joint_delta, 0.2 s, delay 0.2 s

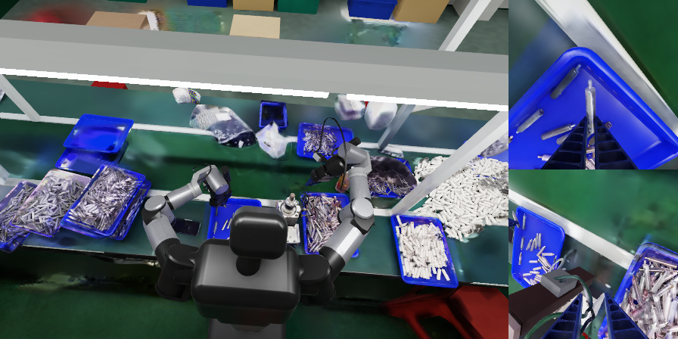R joints -81 -58 53 -40 -112 96 -110, 472 -262 229, 1 53 -85, 38 -79 -49, 26. L joints -61 48 -52 -92 69 86 -11, 406 149 78, 7 -3 -100, 74 -67 7, 10. Camera -183 -10 1378, 53 1 -85, 6 -100 3

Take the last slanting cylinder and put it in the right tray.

R476551476473466486545501 L498498571360475478495490
